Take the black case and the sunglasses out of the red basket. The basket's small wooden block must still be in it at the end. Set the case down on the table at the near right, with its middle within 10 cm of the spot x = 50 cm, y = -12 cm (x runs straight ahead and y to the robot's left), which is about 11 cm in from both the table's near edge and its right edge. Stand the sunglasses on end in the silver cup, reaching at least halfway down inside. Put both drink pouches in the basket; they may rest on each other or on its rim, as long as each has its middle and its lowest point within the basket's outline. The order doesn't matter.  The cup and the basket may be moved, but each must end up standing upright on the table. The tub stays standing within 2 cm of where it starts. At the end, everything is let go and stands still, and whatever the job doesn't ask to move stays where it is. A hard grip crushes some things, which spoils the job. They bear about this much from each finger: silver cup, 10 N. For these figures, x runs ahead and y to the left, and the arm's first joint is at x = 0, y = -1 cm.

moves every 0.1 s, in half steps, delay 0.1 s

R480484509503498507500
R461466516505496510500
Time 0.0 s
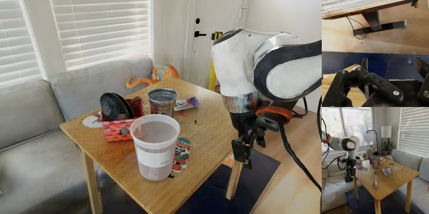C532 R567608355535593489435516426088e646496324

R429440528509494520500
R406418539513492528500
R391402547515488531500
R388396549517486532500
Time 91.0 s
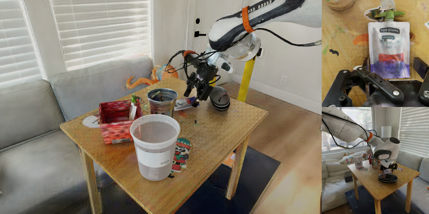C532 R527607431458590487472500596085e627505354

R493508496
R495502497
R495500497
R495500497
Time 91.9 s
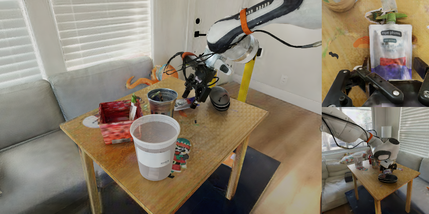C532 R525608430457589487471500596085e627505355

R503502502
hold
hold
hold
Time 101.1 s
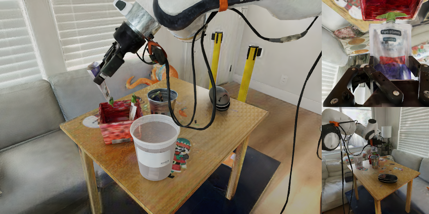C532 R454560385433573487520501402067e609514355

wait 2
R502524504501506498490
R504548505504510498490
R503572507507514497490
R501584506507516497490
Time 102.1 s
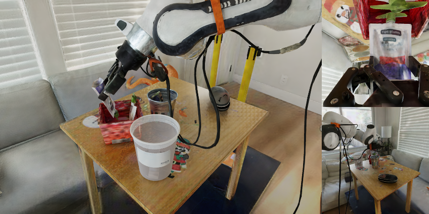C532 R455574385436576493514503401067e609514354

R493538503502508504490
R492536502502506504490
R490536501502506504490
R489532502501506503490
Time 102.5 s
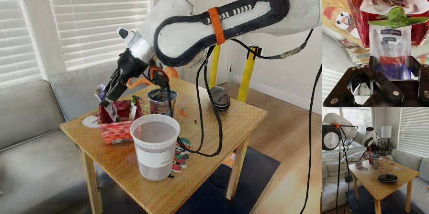C532 R456579386436577495513504401067e608514354

R487530501500506504490
R486526500500506504490
R486526500501506506490
R486526500501504506490
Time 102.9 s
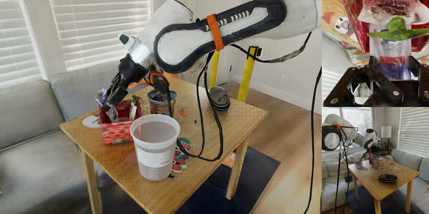C532 R456582386436577495513504401067e608515354

R486524500500504504490
R487520501
R487514501501504506490
R487508501501504506490
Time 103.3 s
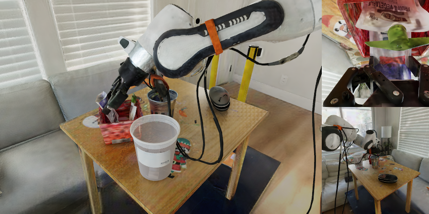C532 R456585386436577495512504401067e607515355

R487508501
R487506501
R487506501
R488508500
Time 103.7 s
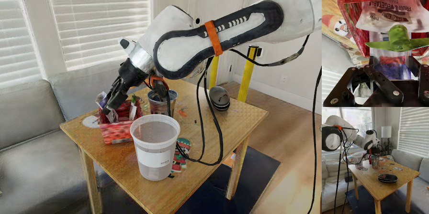C532 R455585386435576496512505401067e607515355

R491506499
R494504501
hold
hold
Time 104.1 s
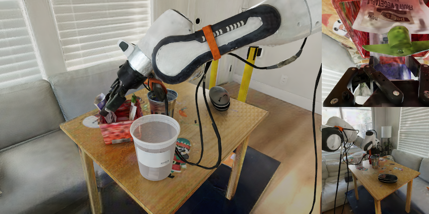C532 R454586385434575497511505401067e606516355

hold
hold
hold
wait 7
R501500498498500499514
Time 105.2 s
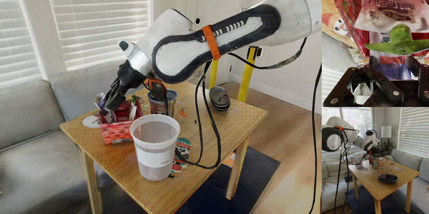C532 R454585386434575497510505401067e606516355

R501500498498500499513
R501500498498500499513
R501500498501500498508
hold
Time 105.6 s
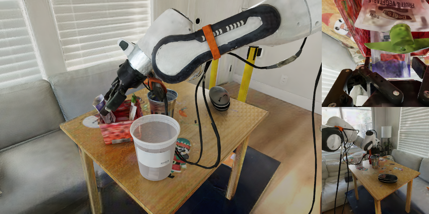C532 R454585386434575497510505401080e606516355

R502504497
R504504498
R503504499
R503504499
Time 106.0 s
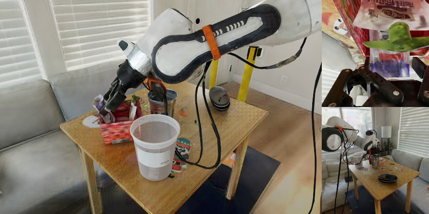C532 R454585386434575497510505401080e606516355

R503502499
hold
R514486500
R528470501
R539454502
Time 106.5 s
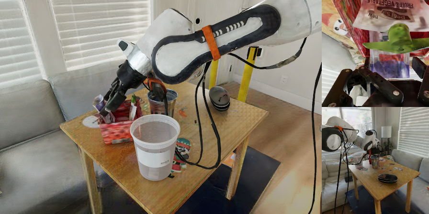C532 R454585386434575497510505401080e607515354

R551444502
R558430499
R561422494
R558414492
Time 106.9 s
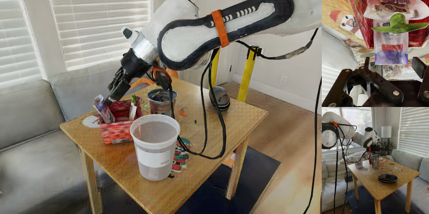C532 R459574388434575498509506401080e612511351

R554412490
R545426489
R538442489
R526470488
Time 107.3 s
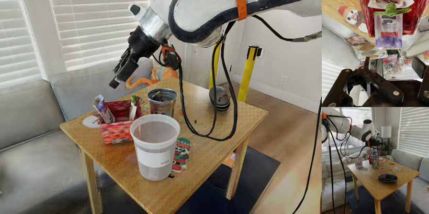C532 R465561387435576499508506401080e617507348

R518490490497494501500
R513504491497494501500
R509508494497494501500
R507506493499494502500
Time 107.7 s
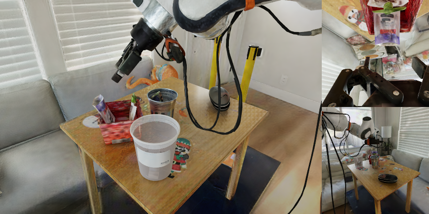C532 R466559387435576499508505400080e619506347

R507504493498494503500
R506504494
R506502499
hold
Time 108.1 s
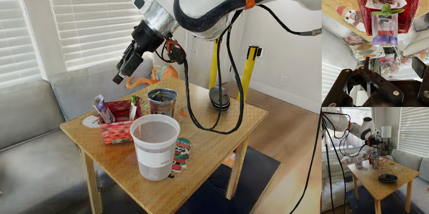C532 R467560386435576496511504401080e619506347

hold
R498496499
R497496501
hold
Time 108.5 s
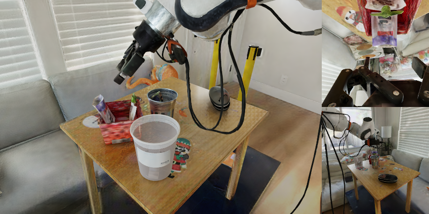C532 R467560386435576496511504401080e620505347

hold
hold
hold
hold
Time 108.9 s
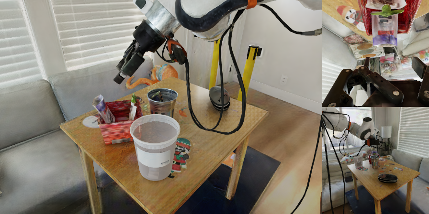C532 R467559386434575496511504401080e620505347

hold
hold
hold
hold
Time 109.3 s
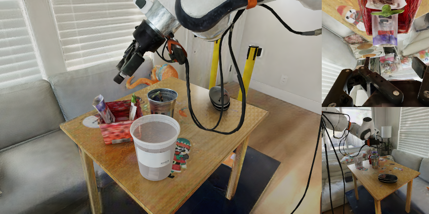C532 R467559386434575496511504401080e620505347

hold
hold
hold
hold
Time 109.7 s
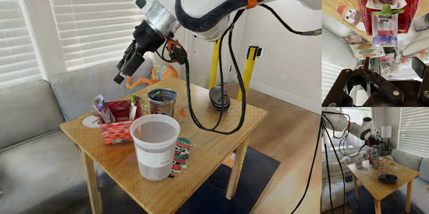C532 R467559386434575496511504401080e620505347

hold
hold
hold
hold
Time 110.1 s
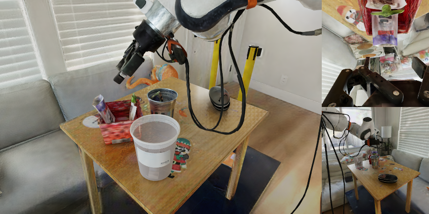C532 R467559386434575496511504401080e620505347

done
